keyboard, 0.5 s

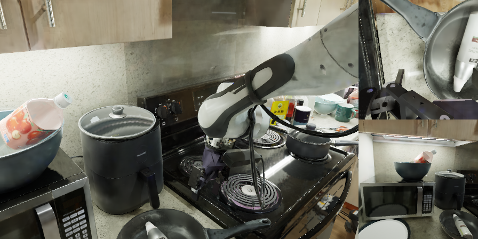R 77 514 630, -21 96 -17, -73 -27 -63, 89. Camera 619, 0 39 92, 100 0 0

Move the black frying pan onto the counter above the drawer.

> a1 f1
